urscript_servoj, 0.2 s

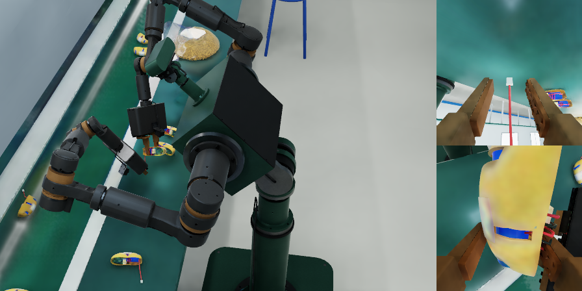R joints 68 80 144 115 122 -26 100, 410 -56 136, -20 46 -86, 43 83 34, 36. L joints -62 91 25 -84 39 -54 70, 444 -25 75, -34 -36 -87, 75 -66 -2, 26. Base. Camera -44 1417 1331, 13 -78 -61, -99 -16 0
servoj([1.1841, 1.4008, 2.5113, 1.9988, 2.1274, -0.4495, 1.7395]) # right
rq_move(128) # right
servoj([-1.0791, 1.5905, 0.4431, -1.4592, 0.6825, -0.9484, 1.2142]) # left
rq_move(162) # left
set_base([0.000, 0.000, 0.0000])

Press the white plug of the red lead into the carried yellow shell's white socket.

rq_move(153) # right
servoj([-1.0791, 1.5947, 0.4431, -1.4592, 0.6824, -0.9450, 1.2139]) # left
rq_move(183) # left
set_base([0.000, 0.000, 0.0002])
